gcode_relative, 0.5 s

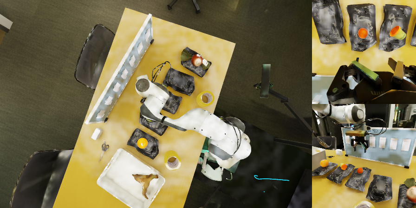R 638 -71 194, -4 1 -100, 1 100 1, 88. Camera 529 31 1432, 3 -6 -100, -89 -46 0

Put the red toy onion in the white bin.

G91 G1 X-70.2 Y-195.8 Z-7.1 A0.0 B-0.3 C-2.9 S87.6
